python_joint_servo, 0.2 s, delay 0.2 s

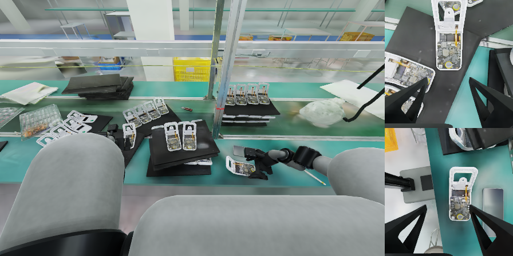R joints 10 75 -15 -125 4 18 -50, 383 -221 95, 8 46 -88, 99 -17 0, 89. L joints 0 24 22 -89 5 58 -28, 521 450 78, 52 1 -86, 14 -99 7, 88. Torso joints 700. Base. Camera 65 57 702, 70 0 -72, 0 -100 0
right.servo_j([0.177, 1.314, -0.267, -2.185, 0.061, 0.315, -0.869])
right.gripper.move(0.089)
left.servo_j([0.002, 0.423, 0.385, -1.547, 0.085, 1.011, -0.481])
left.gripper.move(0.088)
torso.move(0.700)
base.move(0.000, 0.000, 0.000)

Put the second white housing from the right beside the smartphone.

right.servo_j([0.172, 1.291, -0.272, -2.211, 0.065, 0.416, -0.849])
right.gripper.move(0.090)
left.gripper.move(0.090)
